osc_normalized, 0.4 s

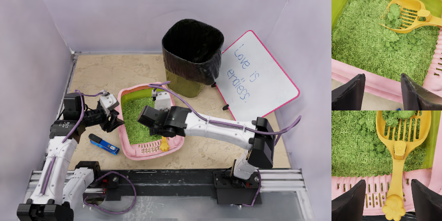R 184 21 178, 60 15 -79, 17 -98 -5, 50. L 213 189 203, 47 -74 -48, -84 -55 1, 45. Camera -163 1 946, 48 0 -88, 0 -100 0

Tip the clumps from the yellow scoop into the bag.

[-0.017, 0.012, -0.075, -0.015, 0.022, -0.039, -0.11, 0.000, 0.000, 0.000, -0.001, 0.000, 0.004, -0.02]
